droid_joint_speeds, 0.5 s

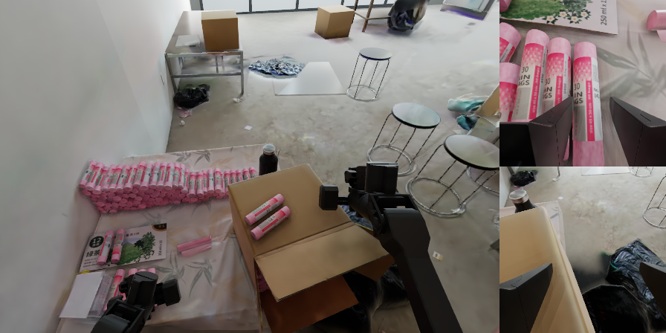R joints -1 69 76 -44 0 1, 356 -292 296, 80 -2 -60, -3 -100 -1, 86. L joints -17 30 12 -37 -20 -27, 184 291 31, 62 18 -77, 28 -96 1, 34. Camera -61 -25 819, 71 1 -71, 0 -100 -1

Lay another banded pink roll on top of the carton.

[0.00, 0.00, 0.00, 0.00, 0.00, 0.00, 0.00, -0.09, 0.08, -0.07, 0.13, -0.05, -0.08, 0.61]
